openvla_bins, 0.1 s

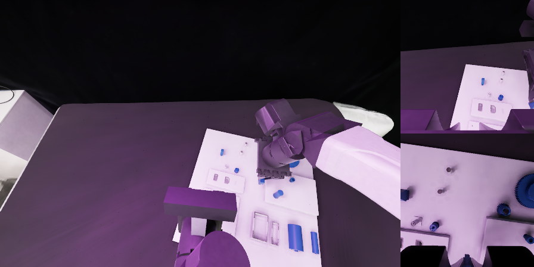R 177 126 482, 3 33 94, 99 11 -7, 9. L 6 142 381, 10 -54 84, 99 9 -6, 27. Camera 547, 0 -54 -84

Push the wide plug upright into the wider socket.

119 130 128 128 127 127 0 139 132 131 131 129 130 93
